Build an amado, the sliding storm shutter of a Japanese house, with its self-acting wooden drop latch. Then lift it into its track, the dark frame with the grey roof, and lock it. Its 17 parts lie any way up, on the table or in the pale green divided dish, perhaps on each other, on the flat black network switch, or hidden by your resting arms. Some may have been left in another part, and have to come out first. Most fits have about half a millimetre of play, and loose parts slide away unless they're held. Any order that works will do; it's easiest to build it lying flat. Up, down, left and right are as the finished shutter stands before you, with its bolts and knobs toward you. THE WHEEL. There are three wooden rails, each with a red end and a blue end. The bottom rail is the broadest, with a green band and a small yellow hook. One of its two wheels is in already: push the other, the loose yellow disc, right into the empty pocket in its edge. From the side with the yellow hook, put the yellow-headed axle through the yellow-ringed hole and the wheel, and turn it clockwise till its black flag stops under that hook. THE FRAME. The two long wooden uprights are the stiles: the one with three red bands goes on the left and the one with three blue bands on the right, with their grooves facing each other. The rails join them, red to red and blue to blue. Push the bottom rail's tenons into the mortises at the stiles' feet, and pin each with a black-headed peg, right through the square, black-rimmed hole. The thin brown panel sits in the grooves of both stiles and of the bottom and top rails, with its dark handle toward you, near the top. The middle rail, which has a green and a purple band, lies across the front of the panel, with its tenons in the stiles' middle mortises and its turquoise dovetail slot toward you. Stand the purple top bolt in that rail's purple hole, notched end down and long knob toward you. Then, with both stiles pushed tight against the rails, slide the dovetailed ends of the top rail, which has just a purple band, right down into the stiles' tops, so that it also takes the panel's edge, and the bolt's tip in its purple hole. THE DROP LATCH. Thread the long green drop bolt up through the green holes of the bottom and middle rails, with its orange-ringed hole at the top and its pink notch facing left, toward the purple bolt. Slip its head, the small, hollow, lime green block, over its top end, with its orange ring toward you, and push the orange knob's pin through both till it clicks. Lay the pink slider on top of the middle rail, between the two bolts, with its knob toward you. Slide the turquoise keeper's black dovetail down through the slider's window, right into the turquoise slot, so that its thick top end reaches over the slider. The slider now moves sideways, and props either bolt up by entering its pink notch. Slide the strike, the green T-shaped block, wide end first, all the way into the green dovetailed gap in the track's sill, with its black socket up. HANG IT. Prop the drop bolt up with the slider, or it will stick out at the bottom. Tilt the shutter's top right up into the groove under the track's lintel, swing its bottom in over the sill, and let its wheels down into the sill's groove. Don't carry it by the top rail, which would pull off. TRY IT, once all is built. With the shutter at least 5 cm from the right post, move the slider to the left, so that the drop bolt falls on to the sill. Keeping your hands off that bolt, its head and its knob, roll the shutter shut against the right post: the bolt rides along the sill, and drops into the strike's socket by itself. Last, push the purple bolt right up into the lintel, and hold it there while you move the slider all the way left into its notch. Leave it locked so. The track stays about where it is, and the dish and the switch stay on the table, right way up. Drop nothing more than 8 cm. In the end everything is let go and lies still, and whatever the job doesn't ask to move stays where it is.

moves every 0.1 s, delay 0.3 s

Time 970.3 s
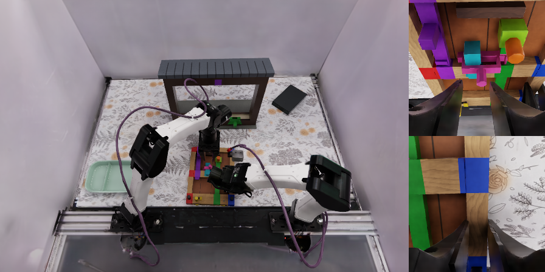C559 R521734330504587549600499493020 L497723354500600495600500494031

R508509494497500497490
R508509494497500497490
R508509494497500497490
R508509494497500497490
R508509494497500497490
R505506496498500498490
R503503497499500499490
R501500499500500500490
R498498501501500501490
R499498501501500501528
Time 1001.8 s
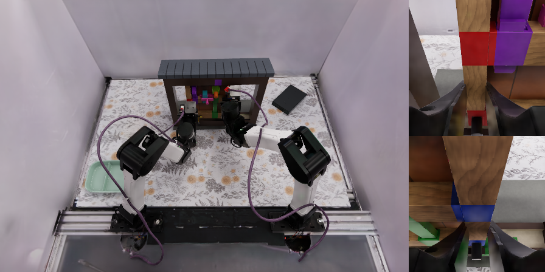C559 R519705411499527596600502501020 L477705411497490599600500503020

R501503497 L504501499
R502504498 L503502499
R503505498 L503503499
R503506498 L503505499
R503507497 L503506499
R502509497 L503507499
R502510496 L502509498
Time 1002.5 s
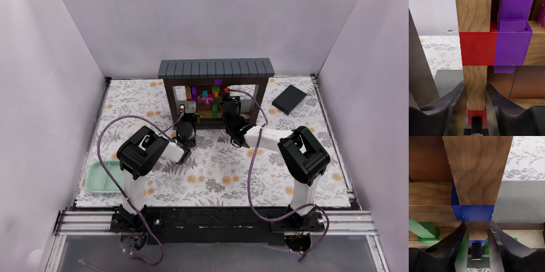C559 R519705411499526597600502501020 L477705411497490599600500503020

R502512496 L502510498
R502513495 L502511498
R502514495 L502512498
R502516495 L502513497
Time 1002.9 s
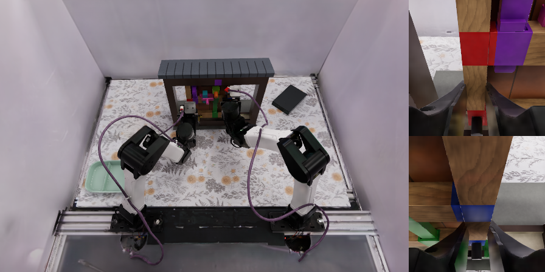C559 R519705412499525597600501501020 L477705411498489599600499502020

R502516495 L502513497
R502515494 L502512497497501501490
R502515494 L503512497497501501490
R503515494 L503511497497501501490
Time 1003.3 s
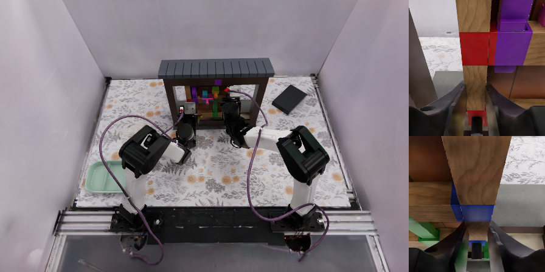C559 R519705412498523597600501502020 L477705411497488599600498502020

R502514494497499500490 L503511497497501501490
R501512495497499500490 L502509497
R500509496497499500490 L500507497
R500508497497499500490 L500507497
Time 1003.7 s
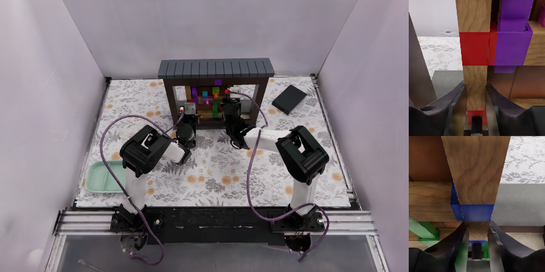C559 R520706412498523597600501501020 L477706411498488599600499502020

R500508497497499499490 L500507497
R500508497497499499490 L499506497
R500507497497499499490 L499506497
R500507497497499499490 L499506497
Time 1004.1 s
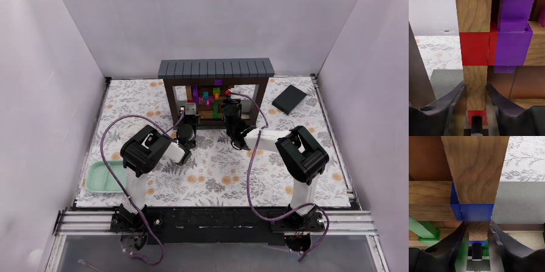C559 R520707411498523597600502501020 L478707411499489599600499501020

R500507497497499499490 L499506497
R500507497497499499490 L499506497
R500507497497499499490 L499506497
R500507497497499499490 L499506498
R499507497 L499506498
R499507497 L499505499
R500506497 L499505499
R500506497 L499505499
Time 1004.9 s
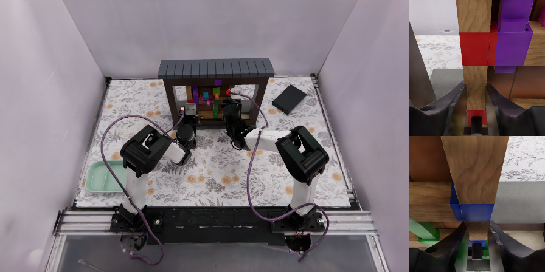C559 R520707411498523597600502501020 L478707411498489599600499501020

R499506498498499500490 L499506499
R499506499 L500507499499501500490
R499506499 L500507499
R499506499 L500507499
R499506499 L500507499
R499506499 L500507499
R499506499 L500507499
R499505499 L500506499
R499506499 L500507499
R499506499 L500507499
R499507499 L500509499
R498509499 L500511499
R498509499 L500511499
R499509499 L500511499
R498509499 L500511499
R498509499 L500511499
R499509499 L500511499
R498509499 L500511500
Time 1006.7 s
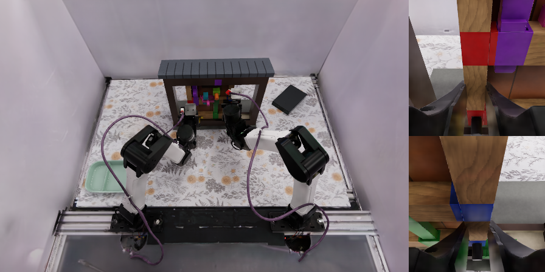C559 R520707411498523597600502501020 L478707411498488599600498501020

R498509499 L500511499
R498509499 L500511499
R498511499 L499513499
R498513499 L499515500
R499513499 L499515500
R499513499 L499515500
R499513499 L499515500497500501490
R499513499 L499514500497500501490
R499513499 L499514500497500501490
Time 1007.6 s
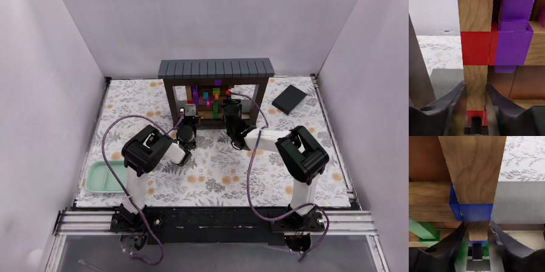C559 R520707411498523597600502501020 L478707411498487599600498502020

R499513499 L499514500497500501490
R499513499 L499514500497500501490
R499507501 L500509501
R499507501 L500509501
R502503501 L497504501499499501490
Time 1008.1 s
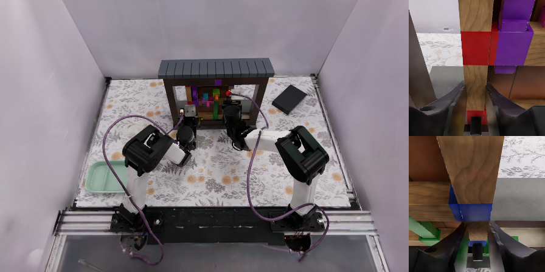C559 R520708411497524597600503502021 L478708410498488599600497501020

R505500501500502499490 L494499501500498500490
R505500501 L494499501
R505500501 L494500501
R505500501 L494500501
R505500501 L494499501
R505500501 L495500501
R505500501 L495499501
R505500501 L495500501
R505500501 L495500501
R504500501 L495500501
R504500501 L495500501
R504500501 L495500501
R504500501 L495499501
R504500501 L495500501
R504500501 L496500501
R503500500 L496500501
R502500500 L496500501
R502500500 L496500501
R503500500 L496500500
R503500500 L497500500
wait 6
R502500500500500499514 L498499500
R502500500500500499506 L497498501
R501500500500500499506 L497498501501499500514
R502500500500500497500 L498498501501499502509
R503498500501501496500 L499497501501499503509
